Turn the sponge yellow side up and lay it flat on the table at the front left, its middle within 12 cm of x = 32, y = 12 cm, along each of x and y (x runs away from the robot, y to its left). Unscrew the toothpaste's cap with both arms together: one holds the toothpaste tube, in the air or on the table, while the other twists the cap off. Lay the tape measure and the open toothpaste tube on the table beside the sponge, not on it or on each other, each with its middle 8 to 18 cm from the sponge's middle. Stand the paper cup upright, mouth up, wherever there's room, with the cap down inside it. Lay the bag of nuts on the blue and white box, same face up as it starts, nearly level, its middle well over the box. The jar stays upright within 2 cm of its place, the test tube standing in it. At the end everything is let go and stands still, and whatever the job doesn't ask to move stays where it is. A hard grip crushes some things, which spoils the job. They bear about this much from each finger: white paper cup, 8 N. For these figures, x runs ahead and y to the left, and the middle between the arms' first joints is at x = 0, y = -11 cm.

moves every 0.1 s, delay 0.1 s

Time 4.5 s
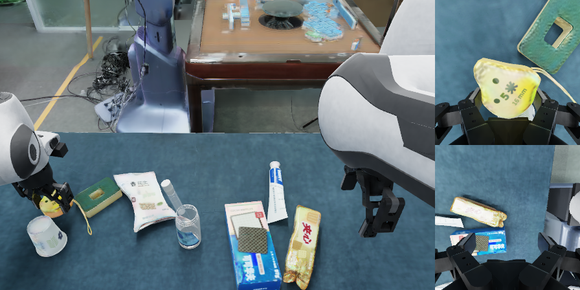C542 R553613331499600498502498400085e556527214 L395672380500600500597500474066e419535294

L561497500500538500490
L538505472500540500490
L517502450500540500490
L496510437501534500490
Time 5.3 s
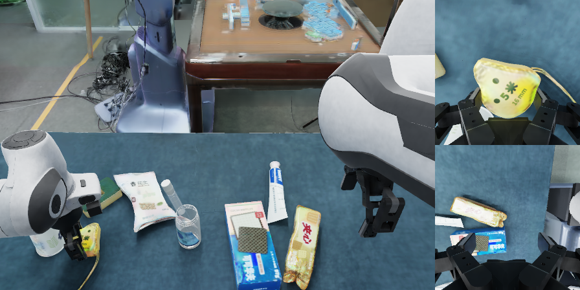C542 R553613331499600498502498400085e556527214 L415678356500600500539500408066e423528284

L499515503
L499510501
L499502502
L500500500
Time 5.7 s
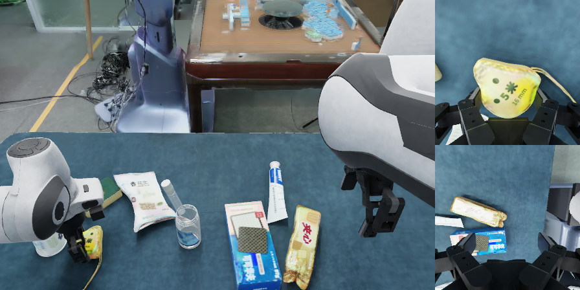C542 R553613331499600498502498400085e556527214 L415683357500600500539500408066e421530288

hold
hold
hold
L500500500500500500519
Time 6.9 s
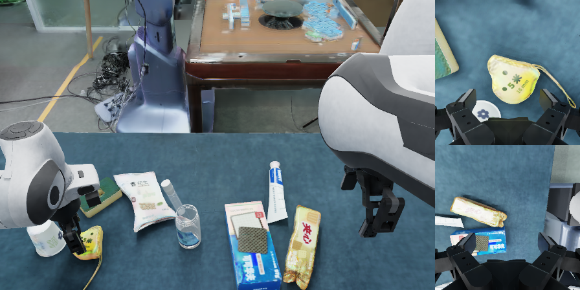C542 R553613331499600498502498400085e556527214 L414672361499600501546501411085e423527283

L492493555499484499500
L491505557499484500500
L491503557499485500500
L493498544499489500500
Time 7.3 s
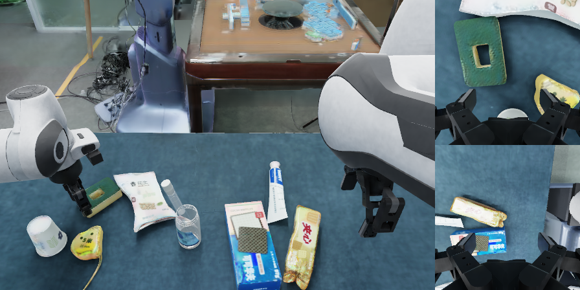C542 R553613331499600498502498400085e556527214 L410669383500600501565500424085e421533292

L495499529499493500500
L498500510499497500500
L500500504
hold
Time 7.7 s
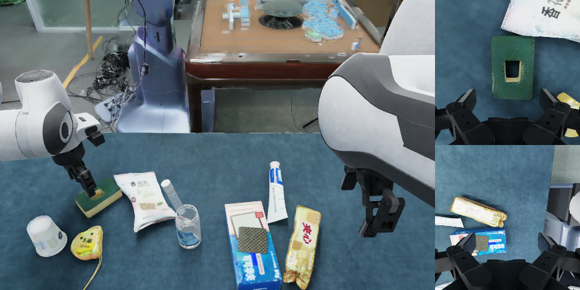C542 R553613331499600498502498400085e556527214 L408669393500600500571500430085e421538299

hold
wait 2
L503509498
L505519496
L505531497
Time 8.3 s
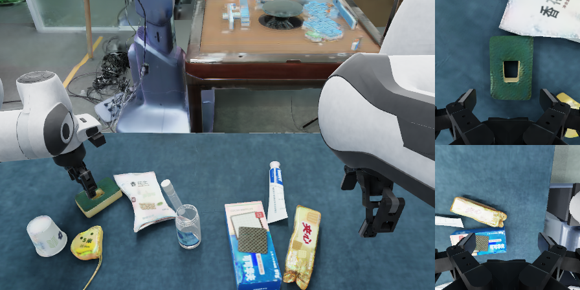C542 R553613331499600498502498400085e556527214 L409671393500600499571500429085e421539300

L502535499
L499525501
L499515502
L500503502
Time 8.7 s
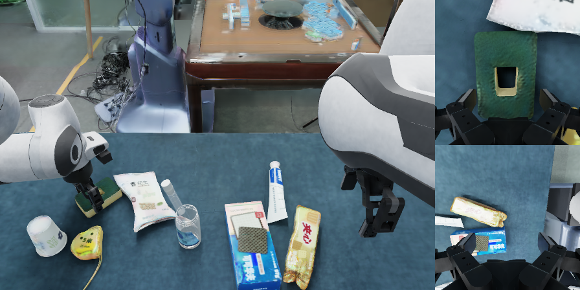C542 R553613331499600498502498400085e556527214 L409683392500600499571499430085e420544305

hold
hold
hold
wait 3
R490501510499502506500 L500501500500499500460
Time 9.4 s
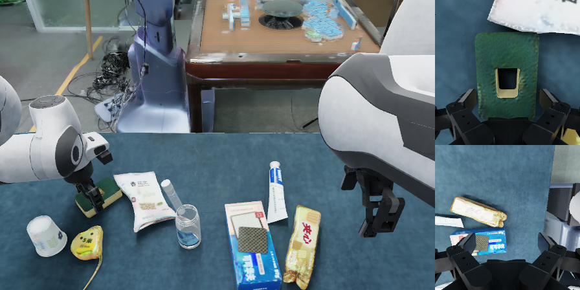C542 R553613331499600498502498400085e556526215 L410684392500600500571500430085e420544306

R480503521497503512500 L500501500500499500460
R465506538495505520500 L500500500500500500460
R458507547493506524500 L499500500500500500460
R454506550493507527500 L500500500500500500460
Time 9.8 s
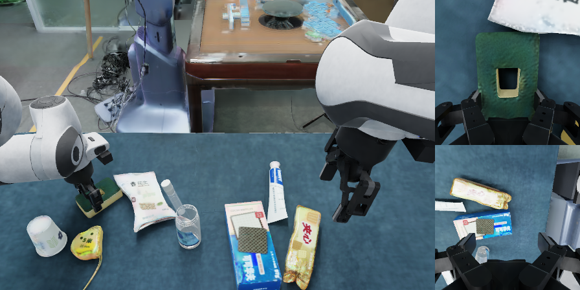C542 R543614340479597493497492400085e558522228 L410684392500600500571500430060e420544306

R455504549493507527500 L500500500500500500460
R455504548494507527500 L501485500500500497460
R455504548494507526500 L501470500501501493460
R456505549494507526500 L509452500501502486490
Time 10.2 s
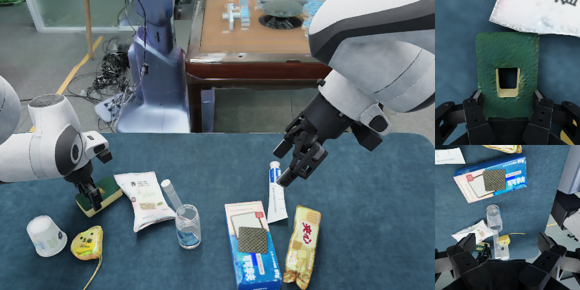C542 R523617359443581488491479403085e558520256 L410681393502600500571499430058e419543304

R456505549494506526500 L517447499502502482490
R456504549494507527500 L525456501503503476490
R456504549493507527500 L525465502503504472490
R456504549494507526500 L526469503503504469490
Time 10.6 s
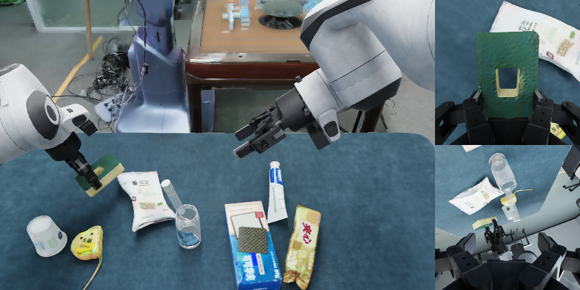C542 R504619378415552488491465407085e553527281 L417662393529596503566482427058e415536294

R457505550494507526500 L528465505504504470490
R456505549494507526500 L534464506504504470490
R458505548494507526500 L534467505504504470490
R469503538496505519500 L533472505504504470490
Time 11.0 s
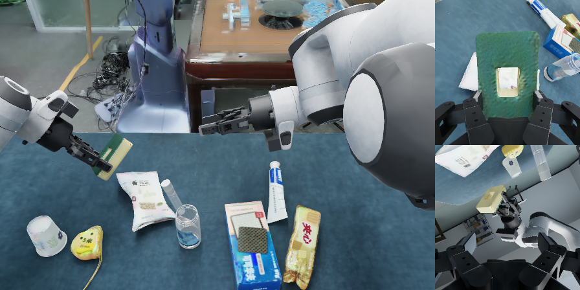C542 R485621397401516495497453412085e550540302 L429648395567574506549461422058e408537293

R479501527497504513500 L534474505504503470490
R492497512499502506500 L541476506504503470490
R498499504 L543478508504503470490
L544483508504504471490
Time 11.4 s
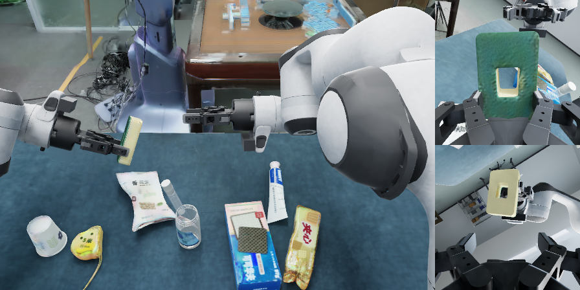C542 R477621406400500499501450414085e549549312 L445637397592538505525450417058e400544297

L543486508504504471490
L532491506503502478490
L520493505502501485490
L506493503501501495490
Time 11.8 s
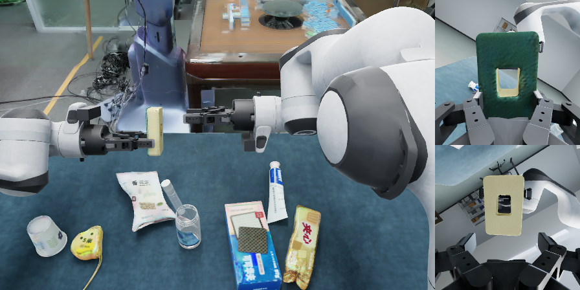C542 R477622406400500499501450414085e550549312 L461633400600503502503449414058e394556305

L502494502
hold
hold
hold
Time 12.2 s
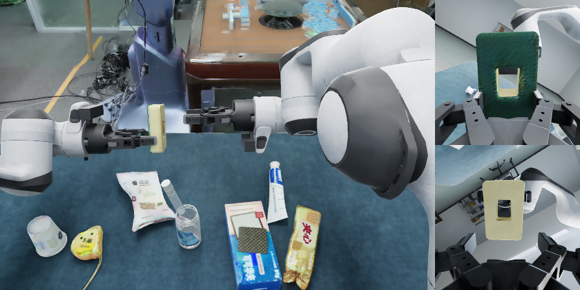C542 R477622406400500499501450414085e549550312 L462632400600500501501450414058e393557306

R488501502
R476503503500498500500
R462503504
R458502505
R470500503
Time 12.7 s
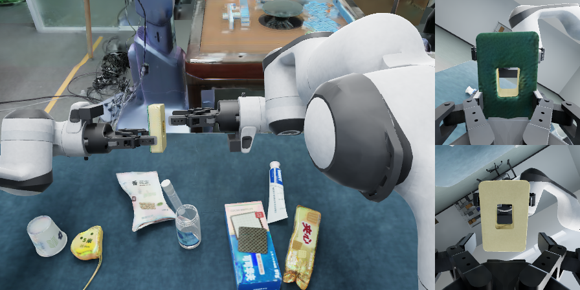C542 R467623407400500496503450413085e547552313 L462632400600500501501450414058e393557306

R481500502
R495500502
R499500502
hold
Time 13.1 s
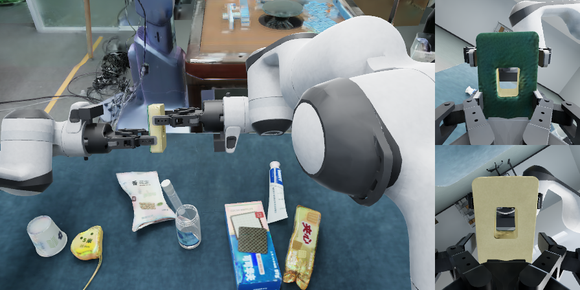C542 R460623407400500497503450413085e544553313 L462632400600500501501450414058e393557306

hold
R500500501500501500460
R500500501500501500460
R499500500500500500460
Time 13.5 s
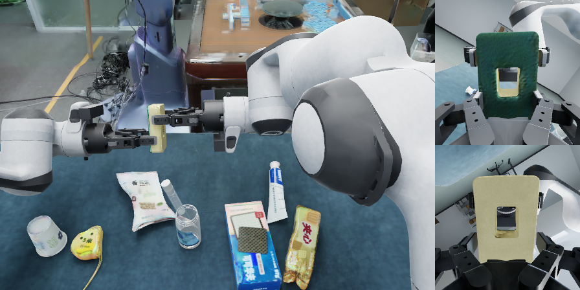C542 R460623407400500497503450413076e544553313 L462632400600500501501450414058e393557306

R499500500500500500460
R500500500500500500460
R500500499500500500460
R500500499500500500460
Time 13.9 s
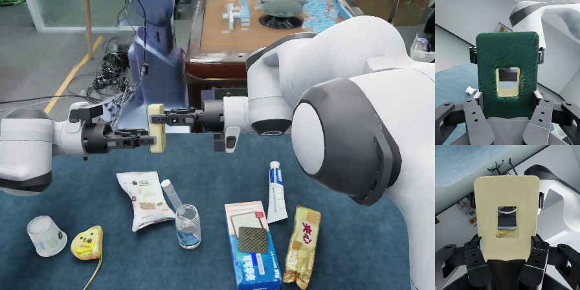C542 R460623407400500498502450413056e544553313 L462632400600501501501450414058e393557306

R500500499500500500460
L500500500500500499527
L500500500500500499527
R499499500 L500500500500500499527
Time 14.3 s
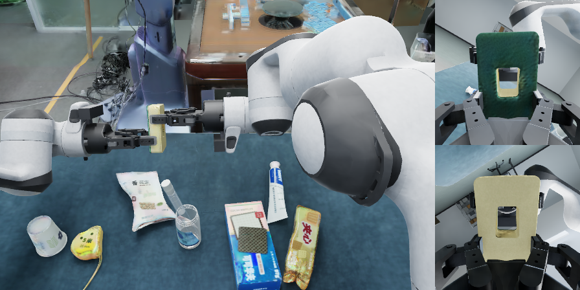C542 R460623407400500497502450414056e544553313 L462632400600500501501450414062e393557306

L499501501500499500519
R507499496 L485501501500499500510
R512499490501499499490 L471500500
R496498478508491490490 L454498496502502505500
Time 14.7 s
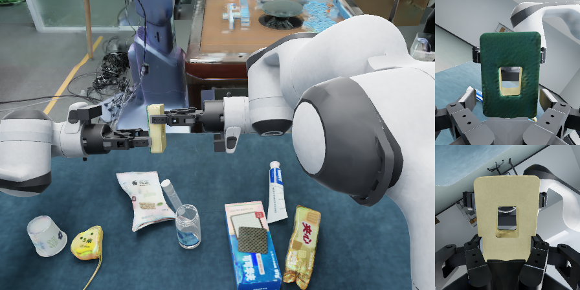C542 R461623406400500498502450413056e543551312 L459632400600500502502450414085e393557305

R477497472515484481490 L448497494503504511500
R455495467518482477490 L449494492505506519500
R451498464517483478490 L451493490506507524500
R462512458517483478490 L449495488506507527500
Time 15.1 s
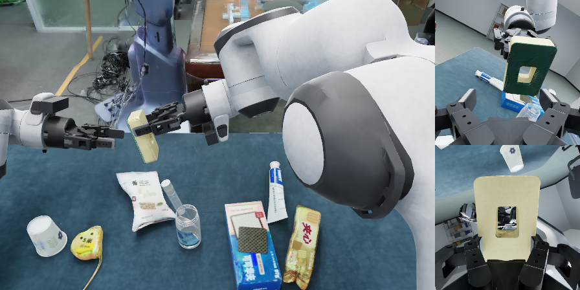C542 R450621393406526479512469406056e538545306 L438631397598520497506456411085e391553301

R470519458517483478490 L446495487507507527500
R480526459517483478490 L448496482507507526500
R487529462518483478490 L451495477507507526500
R497535465518483478490 L458496470506507527500
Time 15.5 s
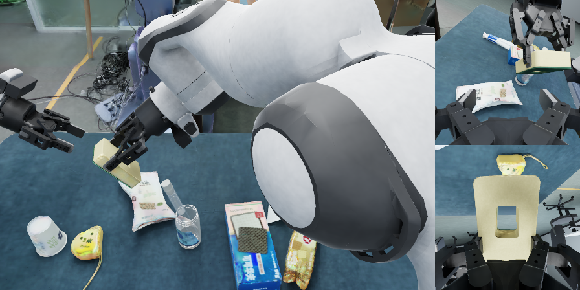C542 R438629375426560468530488406056e530540296 L416628391582556491512468406085e398542293

R501537464518483478490 L462496466507507527500
R505543463518483478490 L468496461507507526500
R507547463518484478490 L470497459507507526500
R510549462518484478490 L473497453507507527500
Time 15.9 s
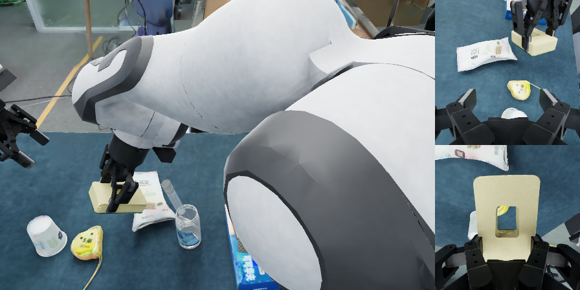C542 R438645359457586473553500415056e524537288 L400625377553584491511482402085e410529279

R510549462518483478490 L476495451508507527500
R509546466518483478490 L478495446508506526500
R509544471519484479490 L477495446507506526500
R506549481513490486490 L483498459505505520500
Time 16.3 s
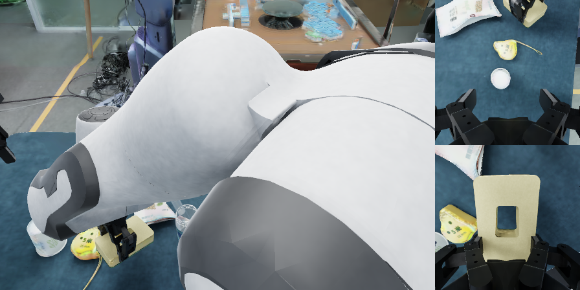C542 R442665343491599491573501432056e516537281 L390622357517599496505495400085e429520259

R505554486506496494490 L489498473504503514500
R503541499 L494500490502502506500
R500523503 L496501496
R496504501
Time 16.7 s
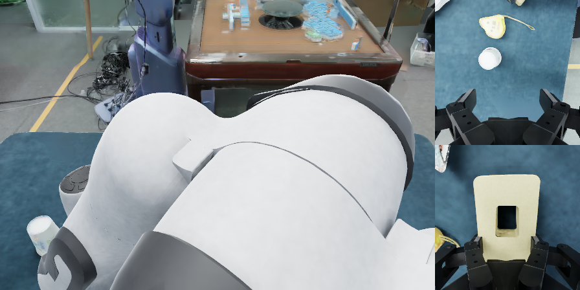C542 R445684338500600500577499437056e508542280 L387621347499600500501500400085e440520246

R497500500
hold
hold
hold
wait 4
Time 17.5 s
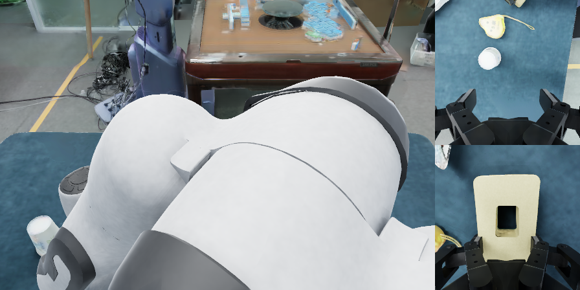C542 R444684338500600500577500437056e508543281 L386622347500600500501500400085e440520247

hold
hold
R500500500500500500530 L512504508500504500471
R500500500500500500530 L523507517500508500471
R500500500500500500530 L540513530500512500475
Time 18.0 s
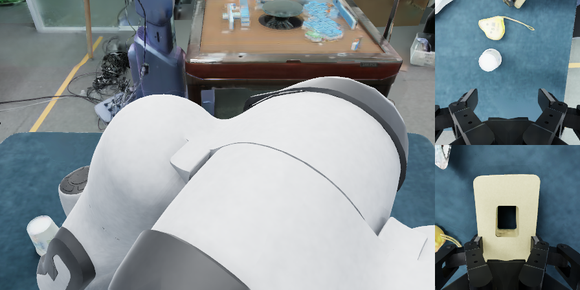C542 R444684338500600499577500437060e508543281 L389622349500600500497500400076e439520248

R500500500500500500521 L546516535500515500485
R500486500500500500512 L550518538500517500495
R500472500 L548517537500516500500
R517455500 L547516537500516500500
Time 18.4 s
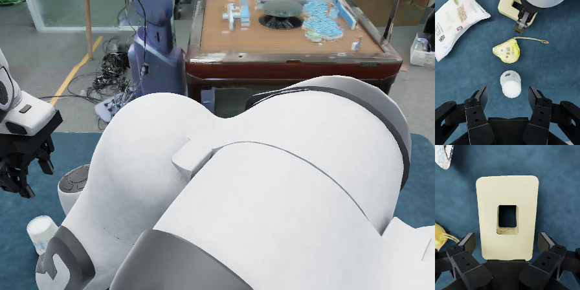C542 R443682338499600499578500437085e510541280 L409629363500600500474500403056e435520256

R535451501 L549516536500517500500
R553460502 L551517535500517500500
R557470503 L551517533500516500500
R560478502 L552517531500516500500
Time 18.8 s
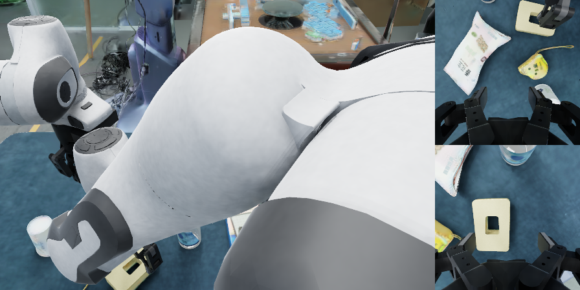C542 R458664340500600499577500437085e524530274 L430636378500600500450500413056e429523271

R561478502 L554517530500517500500
R560476502 L555516528500517500500
R560476502 L555516526500517500500
R560477502 L556516523500517500500
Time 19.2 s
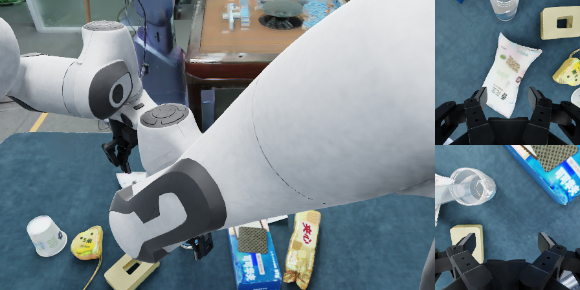C542 R482654342500600499577500437085e540523267 L453644391500600500429500429056e427529286

R560477502 L557516521500517500500
R560476501 L558516519500517500500
R560477501 L558516518500517501500
R560477501 L559515516500517501500
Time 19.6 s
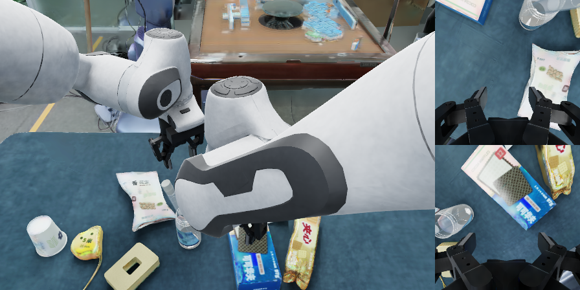C542 R507645344500600499577500437085e556520257 L477652399500600500413501450056e430539301

R560478502 L559515514500516500500
R559477502 L559515512499516500500
R558478502 L559515511499517500500
R558478502 L561514510500517500500
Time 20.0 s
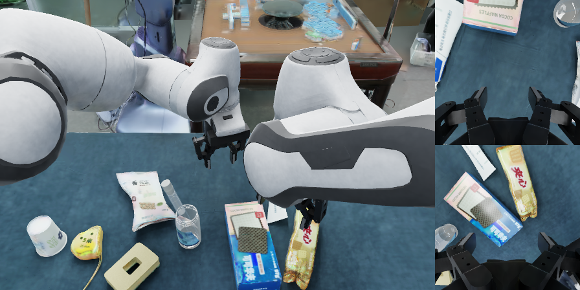C542 R532635347499600499577500437085e567520245 L502659404500600500403500474056e439552312

R559478502 L561514509500516500500
R559477502 L560514508500516500500
R558477502 L560514510500516500500
R542483502 L545510509500512500500
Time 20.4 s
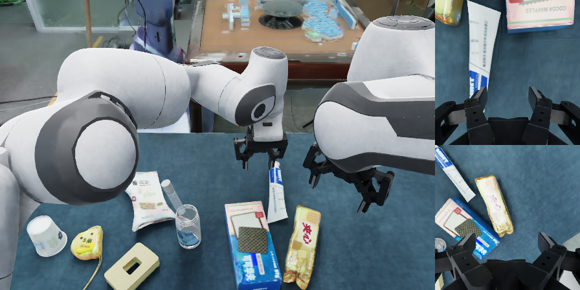C542 R557625349499600500577500437085e573522237 L528666407501600500400500499056e453568319

R528490501 L530506507500508501500
R510497500 L511499505500504500500
R504500499 L502496503
L498497501
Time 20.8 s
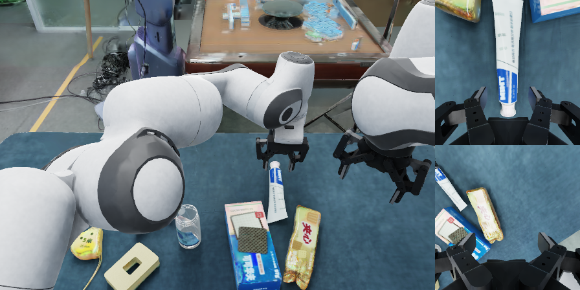C542 R567621349499600500577500437085e574522235 L539669410500600500400500509056e463581320

L499497500
L501497499
L501497499
hold
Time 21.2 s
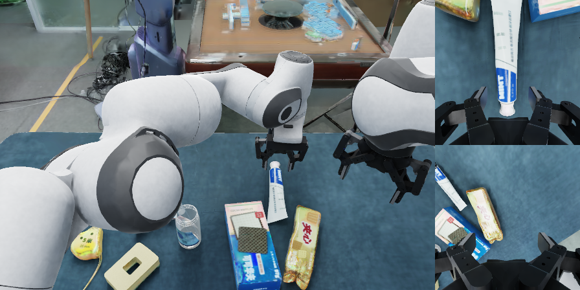C542 R567621349500600499578500437085e574522235 L539669410500600500400500509056e463581320

hold
hold
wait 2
L501511500
L501521501
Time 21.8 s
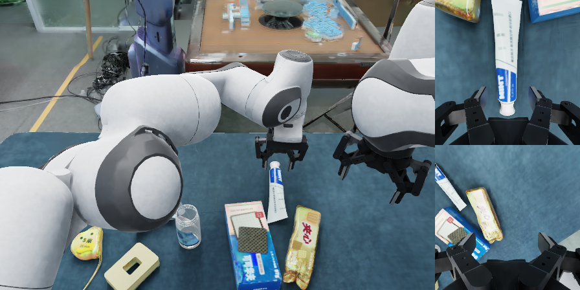C542 R567622349500600499577500437085e574522235 L539669410500600500400500509056e463581320

L502532502
L502534503
L501523502
L501514502
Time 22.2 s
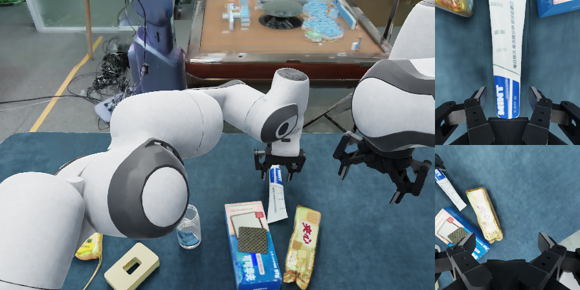C542 R567622349500600499577500437085e574522235 L539681409500600499400500509056e464586321

L500504503
L500502502
hold
hold
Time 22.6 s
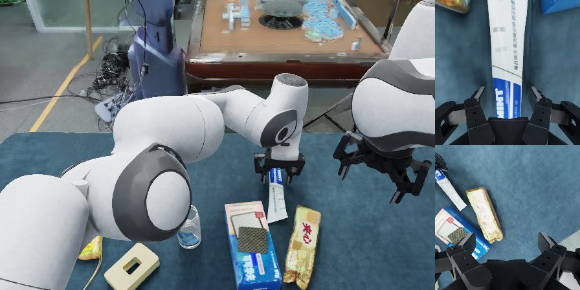C542 R567622349500600500577500437085e574522235 L539683409500600500400501509056e465588321

hold
R496496499498508504465 L500500501500500500460
R493492498497516508465 L500500501500499500460
R488484498493526514469 L500500501500499500460
R486480497492533517479 L500501500500500500460
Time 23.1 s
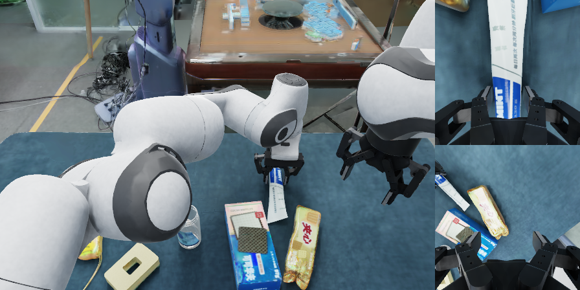C542 R565620349491600497565503424066e574523235 L539683410500600500400500509038e465588321

R485480497491534519489 L501500500500500500467
R485483498491534518500 L500501500500500500470
R483486497491534518500 L500486500500501500471
R483487497492534518500 L500471500500502499472
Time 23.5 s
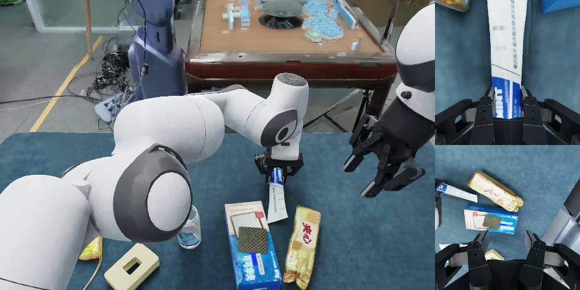C542 R559612347464593496517502401050e575523233 L539683410500600500400500509029e465587320

R482492496493534519500 L500446499500503499490
R483496497493535518500 L498433498500504499490
R481502497492535518500 L498430497500504498490
R479505498492534518500 L499433497500504498490
